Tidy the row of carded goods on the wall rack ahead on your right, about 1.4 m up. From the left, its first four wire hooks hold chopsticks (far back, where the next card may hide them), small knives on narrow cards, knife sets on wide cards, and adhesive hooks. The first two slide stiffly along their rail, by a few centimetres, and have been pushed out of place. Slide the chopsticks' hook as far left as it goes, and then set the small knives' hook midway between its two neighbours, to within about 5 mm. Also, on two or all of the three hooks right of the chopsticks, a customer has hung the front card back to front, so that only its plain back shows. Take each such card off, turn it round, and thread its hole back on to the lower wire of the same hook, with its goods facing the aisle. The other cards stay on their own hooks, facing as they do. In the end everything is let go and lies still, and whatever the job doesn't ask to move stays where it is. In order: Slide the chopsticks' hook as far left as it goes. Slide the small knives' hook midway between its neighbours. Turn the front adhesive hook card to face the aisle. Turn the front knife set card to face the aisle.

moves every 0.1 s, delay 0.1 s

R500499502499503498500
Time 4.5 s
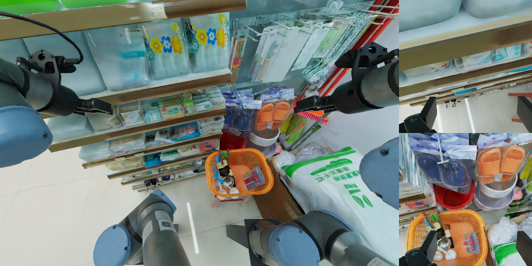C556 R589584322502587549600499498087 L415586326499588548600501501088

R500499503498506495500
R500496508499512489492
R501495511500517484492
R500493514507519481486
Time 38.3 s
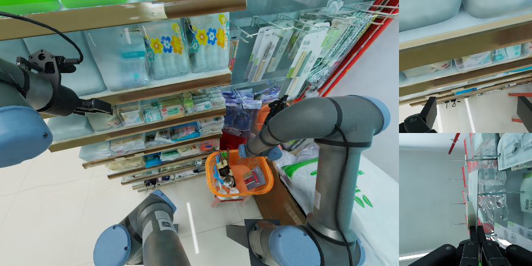C556 R606611373510405529472525593003 L415586326499588548600501501088

R499500502
R497500504
R496500507
R495500510
R496500511
R496500512
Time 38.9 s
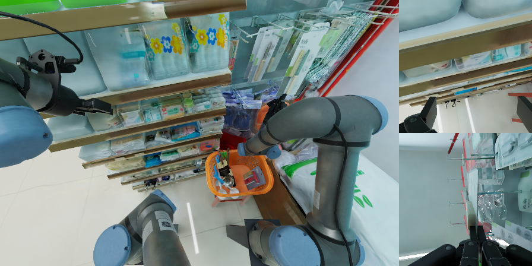C556 R604611377510405529472525593003 L415586326499588548600501501088

R497501509
R498501508
R498502507
R498502508
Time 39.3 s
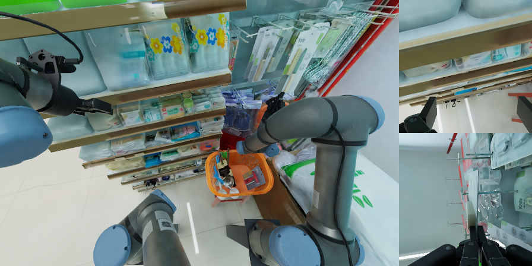C556 R603611380510405529472525593003 L415586326499588548600501501088

R498503508
R499503508
R499503506
R499502504
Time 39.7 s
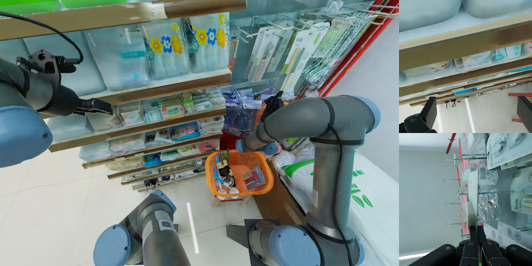C556 R603612382510405529472525593003 L415586326499588548600501501088

R499501502
hold
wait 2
R502501501499500499498
R504502501499500498498
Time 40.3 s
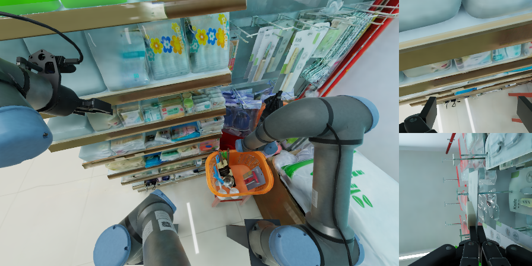C556 R603612383510405529472526593003 L415586326499588548600501501088

R509501504499500495498
R512501506499500493498
R515501508498500491498
R514501507498499491498
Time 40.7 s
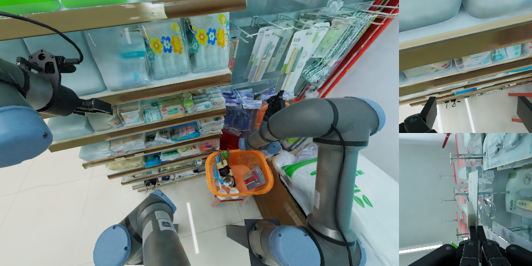C556 R607613385502405531475529592003 L415586326499588548600501501088

R515500508498499490498
R515499508498500491498
R510500505499500494514
R504500502500500498512
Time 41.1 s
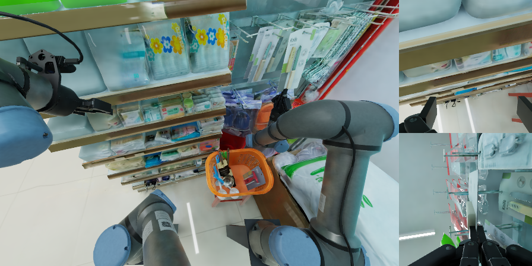C556 R612613387492406533478534591003 L415586326499588548600501501088

R501500500500500500527
R501499500500500500517
R500499500500500500530
R500497500500500500518
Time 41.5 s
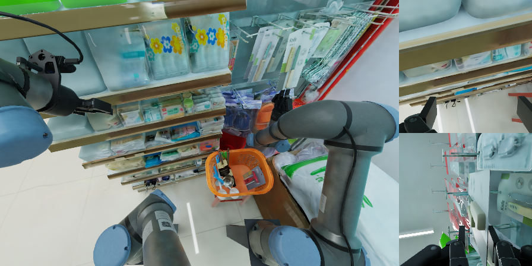C556 R612613388491406533477534591030 L415586326499588548600501501088

R499499505493500498520
R498501511486500497508
R496504517478500495505
R496504520475500494500
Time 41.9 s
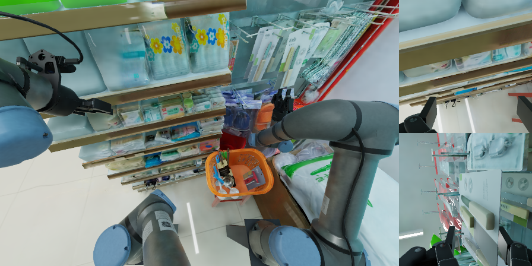C556 R611613391488412547479548585050 L415586326499588548600501501088

R495505522473500493500
R495506523474500494500
R496506518482500496500
R498504512489500497500
